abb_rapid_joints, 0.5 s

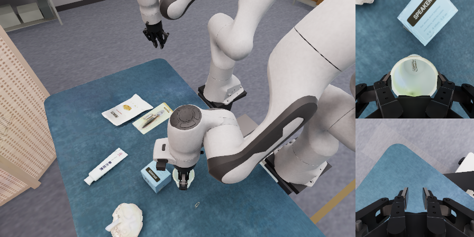R joints -12 -35 -40 -159 -42 120 77, 183 -543 213, -19 -13 -97, -60 80 1, 26. L joints -1 3 -21 -146 2 148 -34, 421 82 122, -1 0 -100, -57 -82 0, 67. Camera 581 306 795, -32 -53 -79, -86 52 0
T_ROB_R: MoveAbsJ [-12.1,-35.5,-39.9,-159.1,-41.7,120.4,77.1], vmax, fine, tool0;
T_ROB_R: g_MoveTo 25.6;
T_ROB_L: MoveAbsJ [-1.2,2.8,-20.7,-145.9,2.0,148.1,-33.6], vmax, fine, tool0;
T_ROB_L: g_MoveTo 66.7;

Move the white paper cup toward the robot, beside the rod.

T_ROB_L: MoveAbsJ [-6.4,-2.2,-25.6,-152.1,-2.0,150.0,-45.2], vmax, fine, tool0;
T_ROB_L: g_MoveTo 66.3;
